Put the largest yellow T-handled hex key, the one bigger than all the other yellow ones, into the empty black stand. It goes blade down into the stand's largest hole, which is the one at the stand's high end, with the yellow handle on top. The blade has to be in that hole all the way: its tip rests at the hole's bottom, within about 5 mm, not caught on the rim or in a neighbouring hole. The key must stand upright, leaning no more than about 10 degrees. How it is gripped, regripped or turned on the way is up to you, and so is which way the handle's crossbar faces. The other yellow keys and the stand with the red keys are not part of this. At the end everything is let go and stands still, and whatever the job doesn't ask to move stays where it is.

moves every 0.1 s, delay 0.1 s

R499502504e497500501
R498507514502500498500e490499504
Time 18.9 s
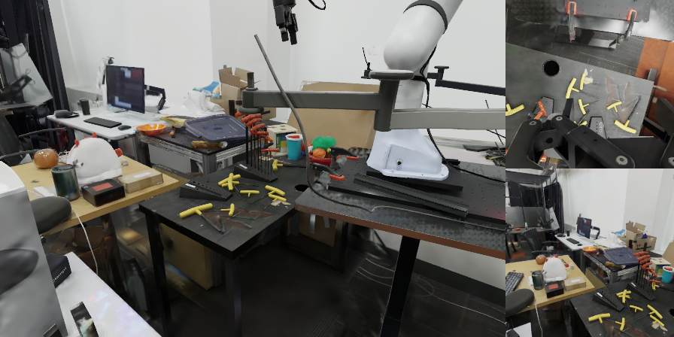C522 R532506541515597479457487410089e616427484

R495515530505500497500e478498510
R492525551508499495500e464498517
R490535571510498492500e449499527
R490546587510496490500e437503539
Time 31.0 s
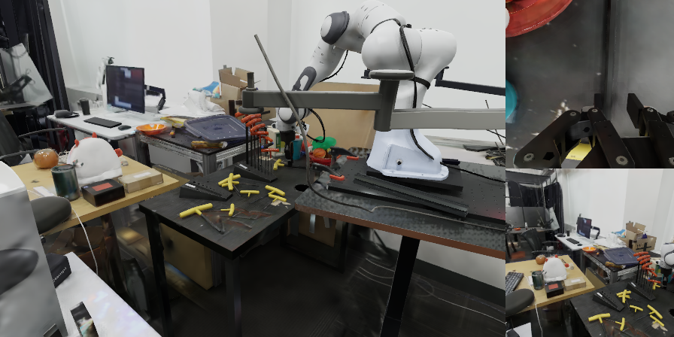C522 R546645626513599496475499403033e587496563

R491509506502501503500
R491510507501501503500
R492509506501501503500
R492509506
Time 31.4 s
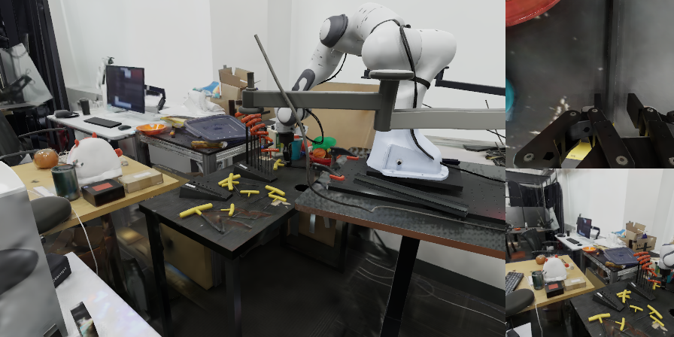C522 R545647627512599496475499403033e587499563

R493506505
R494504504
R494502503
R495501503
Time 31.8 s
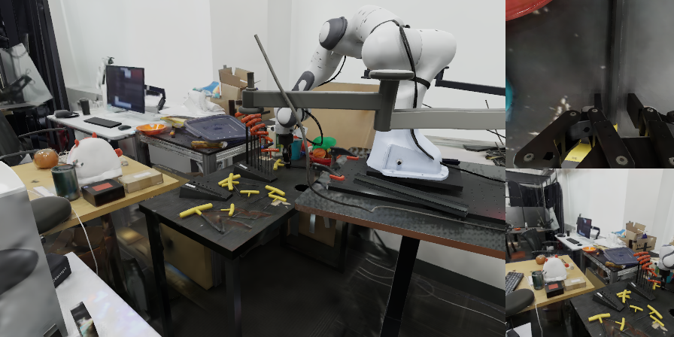C522 R544649627512599496475499403033e586501563

R495501503
R495501503
R495501502
R495501501
R495501501
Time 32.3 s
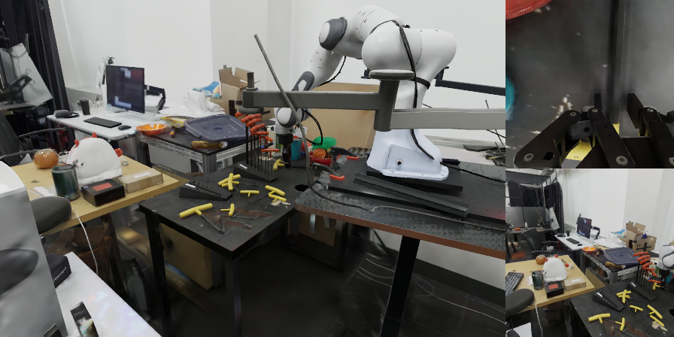C522 R544649628512599497475500403033e586501563

R497501500
hold
hold
hold
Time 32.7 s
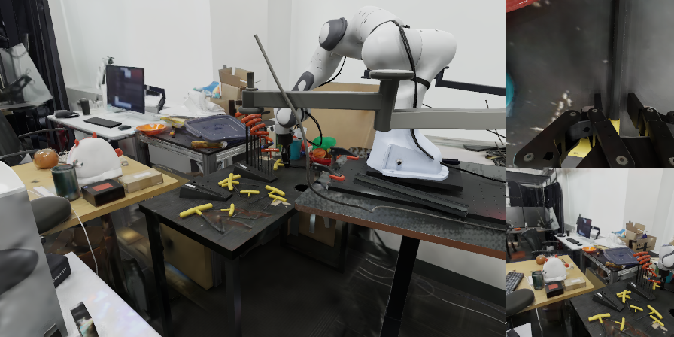C522 R543649628510599497475500403033e586501563

hold
R500500499500501500466
R500500499500500500466
R501498498500500500470
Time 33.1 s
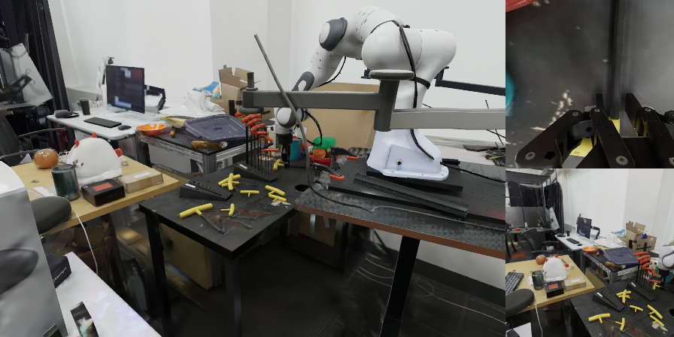C522 R543649628510599497475500403024e586501563

R502498498500500499481
R503498498500500499489
R503498498500500499489
R503498498500500499489
R503498498
R503498498
R503498498
R503498498
R503495497500502499490
R504491496500504499490
R506488492500511499490
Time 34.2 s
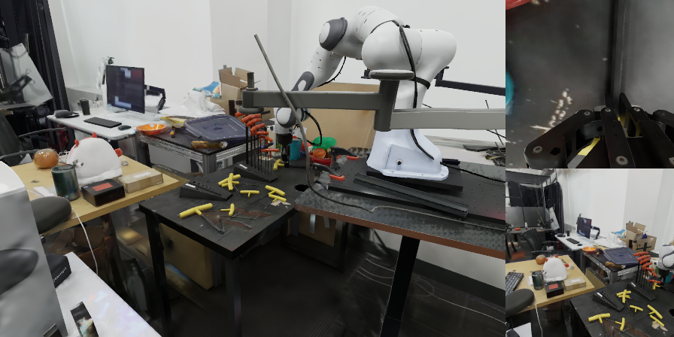C522 R543649628510599497474500403011e587501563

R508485488500518499490
R511484483500527499490
R513484480500534499490
R515485477501539499490
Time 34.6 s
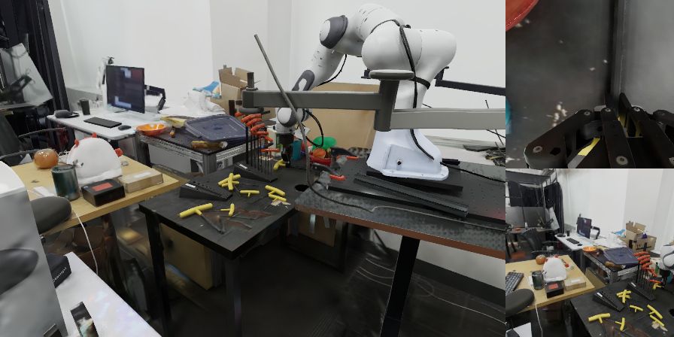C522 R544648625509599495457499410011e587499563

R515487475501541499490
R515488474501542499490
R514488473500542499490
R514487474500542498490
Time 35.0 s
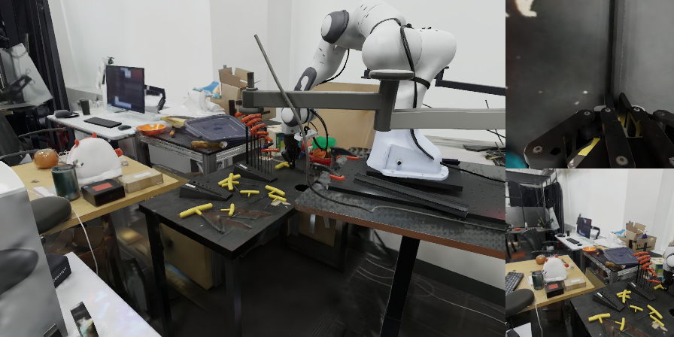C522 R549648619506599492425499434011e588494563

R513487474500542498490
R513487474500542498490
R512487474500541498490
R512487474500541498490
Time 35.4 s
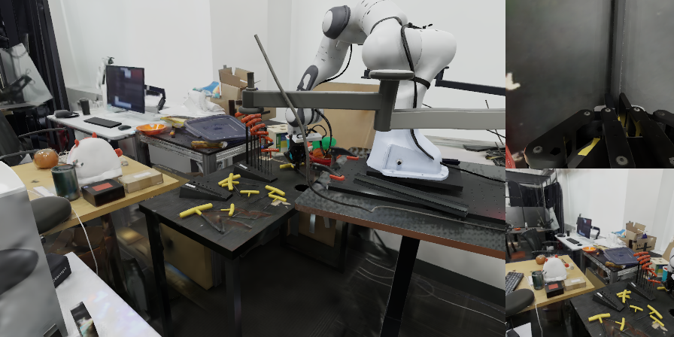C522 R553648612501599489404498471011e589489562

R512487474500541498490
R511488473500542498490
R511488473500542498490
R511488473500542498490
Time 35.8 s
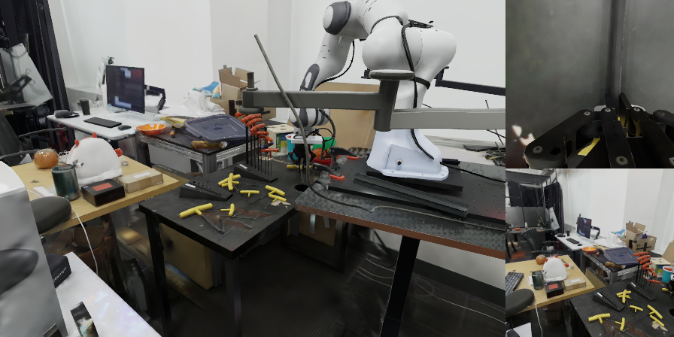C522 R557647605497599489401498513011e589485561

R510488473500541498490
R509489475500538498490
R508491477499535498490
R505494482499528498490
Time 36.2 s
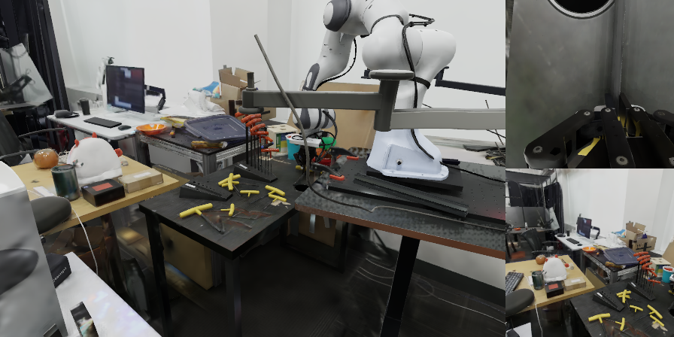C522 R561648599493599491414499551011e589482560

R503497486500522498490
R499499491500514499490
R497500494500509499490
R495499497500505499490
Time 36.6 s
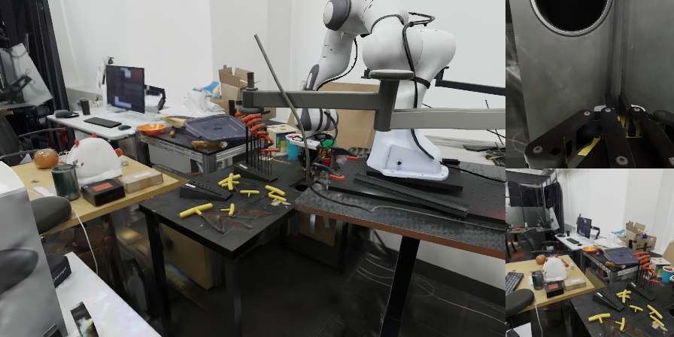C522 R563648595492599492427500568011e588482560

R494499498500503499490
R494499499500502499523
R494499499500501499523
R494499499500501500522
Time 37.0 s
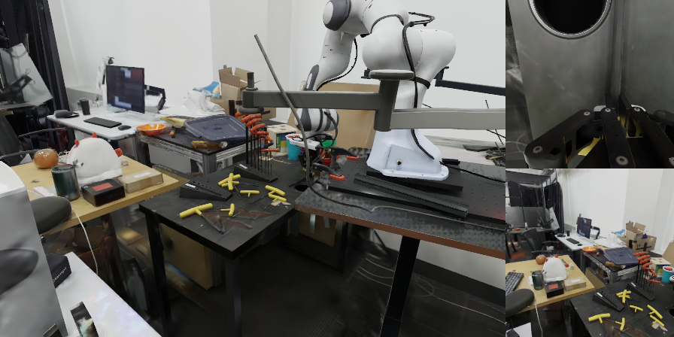C522 R564648594492599492429500570016e588482560

R494499499500501500513
R495499499
R496499499
R497499500
